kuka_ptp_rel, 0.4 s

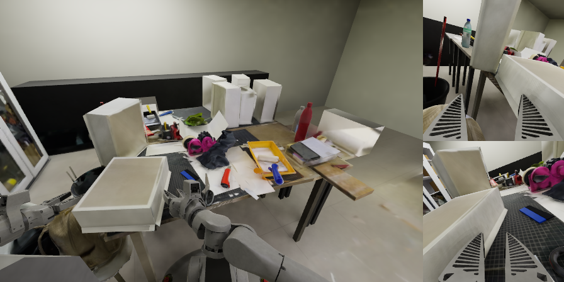R joints -76 -17 -55 -103 45 -15 -29, 276 193 46, 75 55 -37, 44 -83 -33, 45. L joints 96 41 -30 -58 -34 6 -59, 261 575 44, 91 -29 -31, -22 -95 24, 114. Base. Camera -235 23 590, 87 1 -50, 1 -100 0

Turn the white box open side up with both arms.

R: PTP_REL {A1 0.66, A2 2.03, A3 -0.54, A4 2.30, A5 -0.55, A6 0.52, A7 0.00}
R: GRIP(44.4)
L: PTP_REL {A1 1.45, A2 -1.20, A3 0.00, A4 -3.45, A5 0.00, A6 0.64, A7 1.86}
L: GRIP(114.0)
